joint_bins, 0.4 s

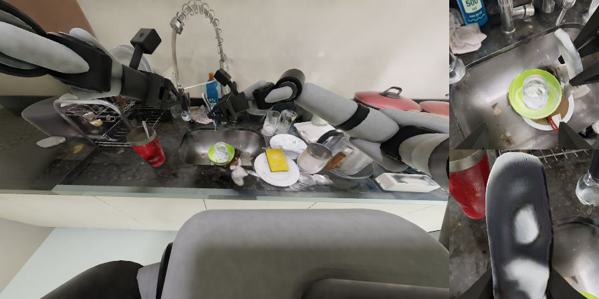R joints -49 40 -41 -126 61 44 -18, 467 101 225, 19 87 -46, 97 -24 -6, 30. L joints -113 93 -93 -126 95 32 -8, 414 202 306, 71 -41 -58, -50 -87 0, 44. Torso joints 639. Base. Camera 64 58 461, 69 0 -72, -1 -100 0

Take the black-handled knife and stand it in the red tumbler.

162 94 109 131 87 78 142 0 128 128 128 128 128 128 128 128 128 128 128 128
